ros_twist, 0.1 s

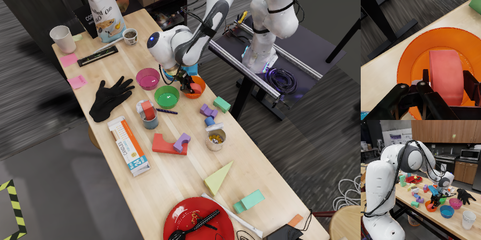R 440 -62 31, -33 34 -88, 72 70 0, 48. Camera 922 392 962, -30 -34 -89, -74 67 -1

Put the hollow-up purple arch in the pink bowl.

twist: {linear: {x: 0.006, y: 0.004, z: 0.091}, angular: {x: -0.02, y: -0.02, z: -0.02}}
gripper: {position: 0.048}
